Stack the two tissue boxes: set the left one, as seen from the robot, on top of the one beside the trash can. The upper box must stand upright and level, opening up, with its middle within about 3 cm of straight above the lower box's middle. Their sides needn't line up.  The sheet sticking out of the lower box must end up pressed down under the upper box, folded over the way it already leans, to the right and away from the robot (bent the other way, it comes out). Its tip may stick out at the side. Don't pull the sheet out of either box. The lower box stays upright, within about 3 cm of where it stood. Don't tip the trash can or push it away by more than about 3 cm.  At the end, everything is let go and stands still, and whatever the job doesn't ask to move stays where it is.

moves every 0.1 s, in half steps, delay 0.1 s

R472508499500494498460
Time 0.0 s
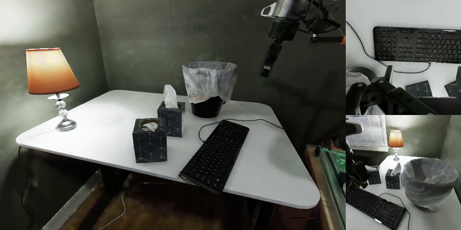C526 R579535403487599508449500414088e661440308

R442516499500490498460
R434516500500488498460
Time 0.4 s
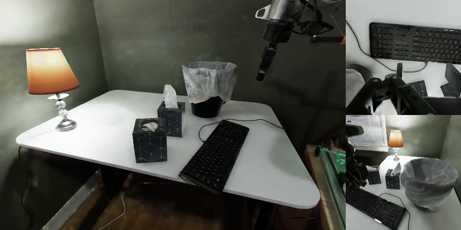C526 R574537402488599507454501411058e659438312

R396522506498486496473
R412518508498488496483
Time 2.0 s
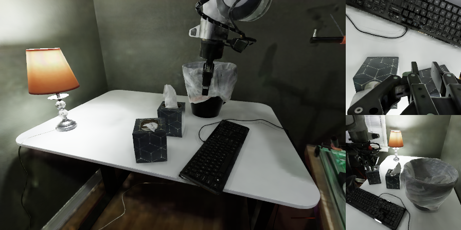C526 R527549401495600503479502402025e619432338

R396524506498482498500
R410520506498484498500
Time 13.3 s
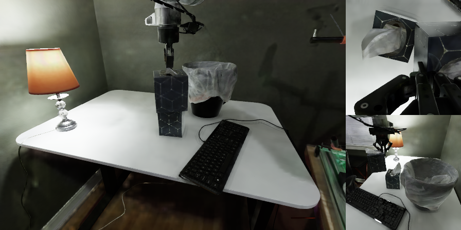C526 R496539421501600501508501400007e590445352

R495520579
R493518573
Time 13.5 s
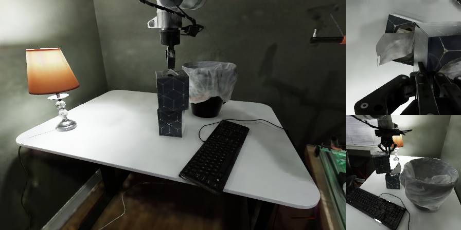C526 R498541429501600502508502400007e588447355

R491512555496500504492
R495512553494502505492
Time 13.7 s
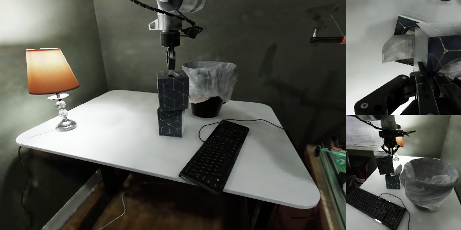C526 R498542434502600503508502400007e587449357

R494512547492502505492
R496510543492502505492
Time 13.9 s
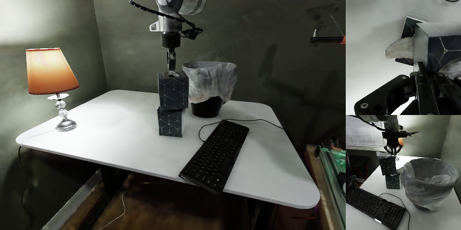C526 R498543438501600503508503400007e585451359

R497512536492500503492
R497512528492500503492
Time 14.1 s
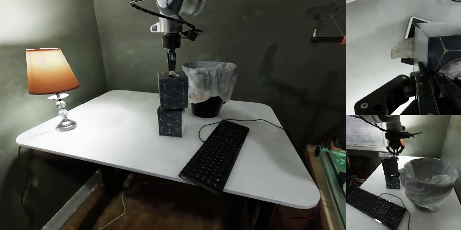C526 R498544442501600503508503400007e585452360

R496510518492502503492
R497510514492502503492
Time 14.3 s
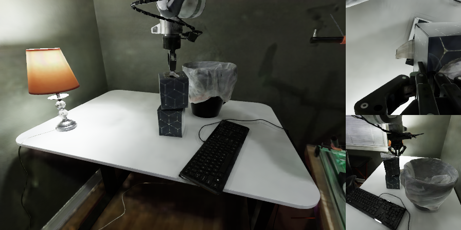C526 R498546444501600503508503400007e584454362

R497506508492502503492
R498508504492502503492
